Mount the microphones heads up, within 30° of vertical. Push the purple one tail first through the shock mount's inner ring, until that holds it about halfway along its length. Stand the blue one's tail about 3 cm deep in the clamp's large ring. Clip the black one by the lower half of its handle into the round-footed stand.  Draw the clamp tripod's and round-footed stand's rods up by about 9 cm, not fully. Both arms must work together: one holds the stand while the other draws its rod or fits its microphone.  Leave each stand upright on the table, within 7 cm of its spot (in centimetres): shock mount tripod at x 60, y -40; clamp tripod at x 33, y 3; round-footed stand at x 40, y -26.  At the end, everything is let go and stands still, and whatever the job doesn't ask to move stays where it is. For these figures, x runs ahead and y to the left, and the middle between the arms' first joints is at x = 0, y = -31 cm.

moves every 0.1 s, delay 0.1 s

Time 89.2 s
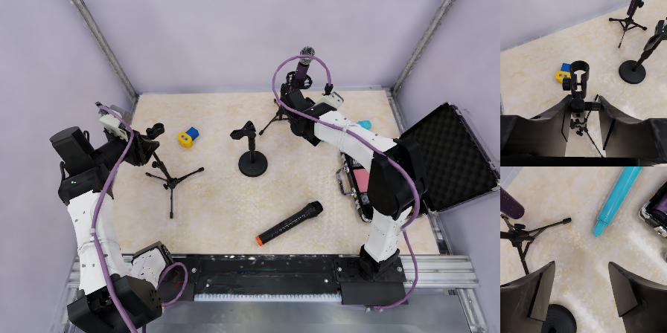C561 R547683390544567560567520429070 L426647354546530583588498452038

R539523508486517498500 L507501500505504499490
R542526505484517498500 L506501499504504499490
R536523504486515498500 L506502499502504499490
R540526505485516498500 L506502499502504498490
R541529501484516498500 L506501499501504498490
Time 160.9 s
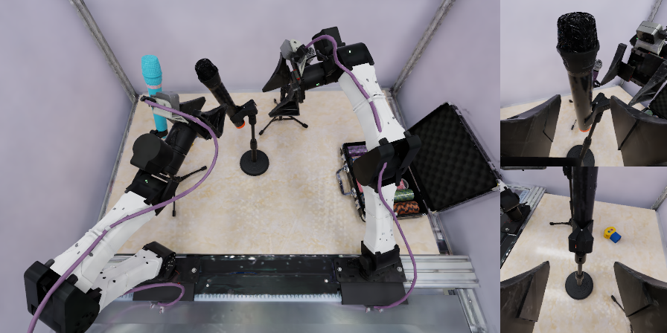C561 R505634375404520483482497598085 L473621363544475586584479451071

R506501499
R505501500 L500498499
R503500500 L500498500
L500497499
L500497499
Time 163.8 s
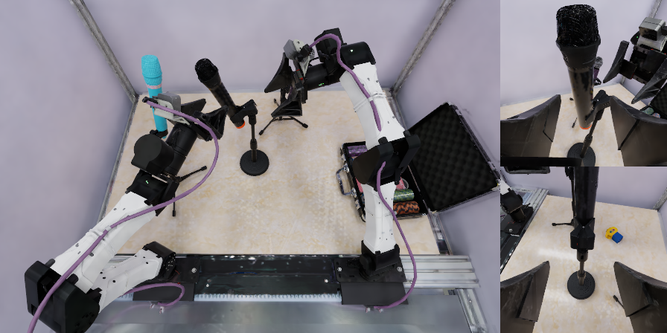C561 R507634374403518482481499598085 L473621363545475586585480450071

done
